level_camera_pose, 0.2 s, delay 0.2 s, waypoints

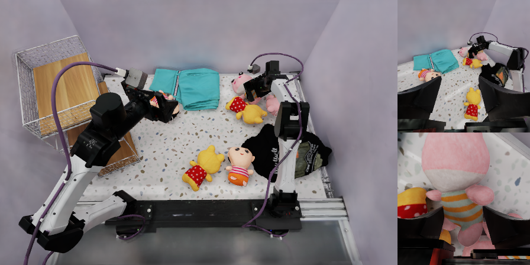R 287 945 734, -29 81 51, 85 -2 52, 88. L -118 551 419, 54 14 83, 84 -19 -51, 89. Camera 980, -1 88 47, 100 1 0
R572736434471581551585498552088 L471638355554514583584481449089

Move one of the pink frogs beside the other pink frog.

R572734434470581551585499552089 L470638355554514583584481449089
